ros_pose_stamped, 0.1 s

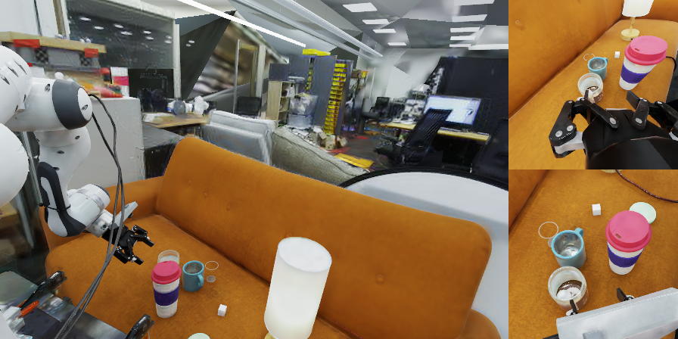R 522 196 140, 32 -71 -63, -94 -34 -9, 87. Camera -60 -426 791, 88 34 -34, 38 -92 8
pose: {position: {x: 0.5224, y: 0.1962, z: 0.1397}, orientation: {x: 0.726, y: -0.534, z: 0.377, w: 0.213}}
gripper: {position: 0.0872}

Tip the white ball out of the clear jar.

pose: {position: {x: 0.5493, y: 0.2061, z: 0.1100}, orientation: {x: 0.754, y: -0.465, z: 0.409, w: 0.218}}
